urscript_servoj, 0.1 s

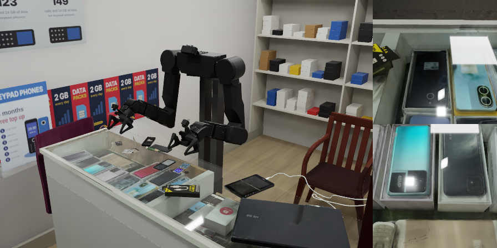R joints -5 5 -1 -114 -5 -1 69, 553 -224 92, 76 0 -65, 0 -100 -1, 100. L joints -2 -6 1 114 6 1 -42, 555 227 107, 94 -1 -34, -1 -100 0, 99. Torso joints 0. Base. Camera 1648 1225 772, -71 -61 -34, -65 76 0
servoj([-0.0922, 0.0815, -0.0174, -1.9870, -0.0867, -0.0204, 1.2107]) # right
rq_move(1) # right
servoj([-0.0299, -0.0988, 0.0156, 1.9874, 0.0977, 0.0146, -0.7381]) # left
rq_move(2) # left
set_torso([0.000])
set_base([0.000, 0.000, 0.0000])

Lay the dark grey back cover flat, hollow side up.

set_base([0.009, -0.003, 0.0000])
